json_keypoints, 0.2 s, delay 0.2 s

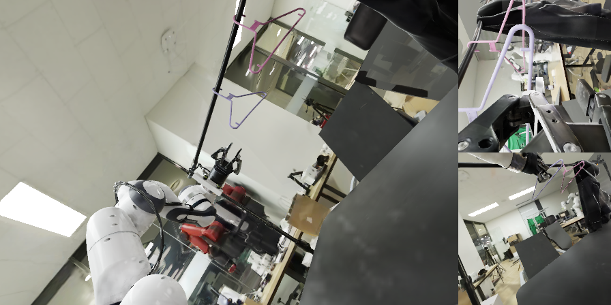R 683 157 537, 35 -93 -9, 0 10 -100, 39. Camera -60 -582 365, 68 71 17, 47 -24 -85
{"arm": {"points": [640.1, 268.5, 547.9, 682.5, 153.9, 566.5, 682.8, 159.8, 507.4]}}

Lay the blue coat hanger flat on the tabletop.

{"arm": {"points": [658.6, 270.9, 547.4, 697.5, 157.6, 578.1, 698.4, 157.4, 518.5]}}
